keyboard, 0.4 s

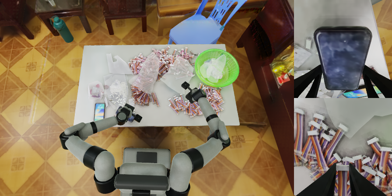R 291 1211 432, -16 97 16, 74 1 67, 20. L -158 1227 315, -16 98 8, -47 0 -88, 67. Camera 1280, -1 94 34, 100 1 0

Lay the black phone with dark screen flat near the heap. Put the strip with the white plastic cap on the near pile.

R> d33 w7 x7 L> d60 s2 q5 x5
